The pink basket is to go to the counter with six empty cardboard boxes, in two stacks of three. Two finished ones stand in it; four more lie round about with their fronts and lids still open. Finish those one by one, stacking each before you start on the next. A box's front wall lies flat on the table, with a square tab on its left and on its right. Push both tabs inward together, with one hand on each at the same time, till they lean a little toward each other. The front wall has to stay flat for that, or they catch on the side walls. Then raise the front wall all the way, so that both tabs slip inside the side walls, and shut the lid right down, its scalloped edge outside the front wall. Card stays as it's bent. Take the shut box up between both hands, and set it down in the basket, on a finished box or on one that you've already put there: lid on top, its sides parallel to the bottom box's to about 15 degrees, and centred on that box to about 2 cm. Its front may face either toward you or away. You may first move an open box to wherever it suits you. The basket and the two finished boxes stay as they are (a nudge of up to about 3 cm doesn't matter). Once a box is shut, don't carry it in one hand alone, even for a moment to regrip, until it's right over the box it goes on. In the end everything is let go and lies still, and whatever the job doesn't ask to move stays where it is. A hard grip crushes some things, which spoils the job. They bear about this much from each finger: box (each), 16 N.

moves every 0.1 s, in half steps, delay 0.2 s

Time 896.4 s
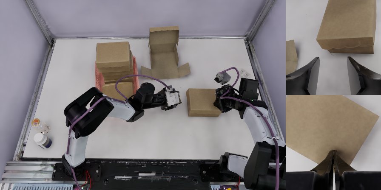C560 R576719364463569562587504548001 L539716370594518529521536409043

R505536497 L500506496455470490500
R506534493 L500510496455470493500
R508516479493502499500 L500512496455470493500
R511496468492502497500 L503512496455472493500
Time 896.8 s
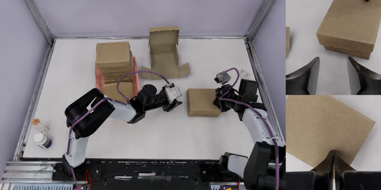C560 R576719366463566565587501549001 L539718370590521539537514408043

R522480467487504506500 L504508500455470493500
R529462473483506515500 L509504500456470492500
R550462489482506528500 L512500503458472491462
R562472500480504538500 L514498502460472490462
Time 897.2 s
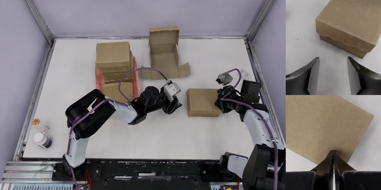C560 R579718364464567565589503546001 L538722369585528545548496412043

R548496493480500536500 L511498504468478493474
R538518491479496539500 L511502504469480495500
R531526496482494542500 L512504501470480497500
R531524501488494539500 L512504501471482496500
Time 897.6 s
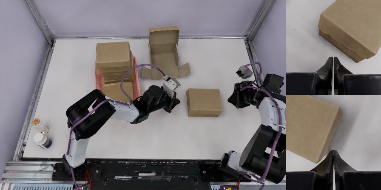C560 R592715366461568563591518537001 L538723370580533550558479421001

R519544502488498539500 L513508500470480497500
R493556503488498541500 L511512499470480497500
R480556505489498538500 L512514501471482498500
R469558519490502540500 L511516499471482498500
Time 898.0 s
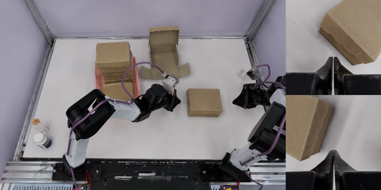C560 R598722367451566557587537533001 L539723371577538552564467430001

R460548528493506537500 L511518499471482498500
R454540533494508534500 L511516499473482499500
R456530523494506529500 L511512499478486500500
R462516509496504524500 L513514498473484499500
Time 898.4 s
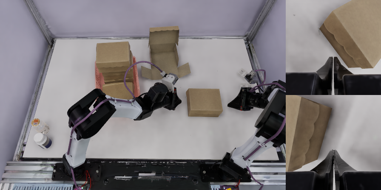C560 R596732370442561554581551529001 L540725371573543553568456442001

R475506499496502520500 L513516500468480498500
R478500491496502515500 L517526503469482499500
R476502487496500515500 L517532503474484501500
R478502486495500513500 L514534502479488503500
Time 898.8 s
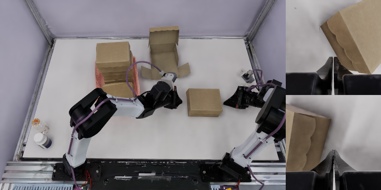C560 R594735373440558556579555527001 L541726372570548553572448453001

R477502484493498514500 L512532501484490503500
R480502485494498512500 L514522502487492502500
R483502488495498509500 L515516504491494500500
R489502490494500507500 L516516506494494501500
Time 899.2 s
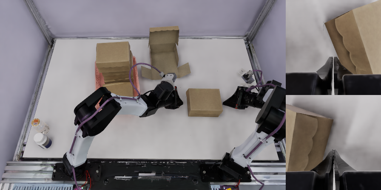C560 R593735373439556556577558527001 L542731372567554552574443464001

R492502493495500504500 L515516504494494501500
R496502497 L512512503495496503500
L510506502
L509500500
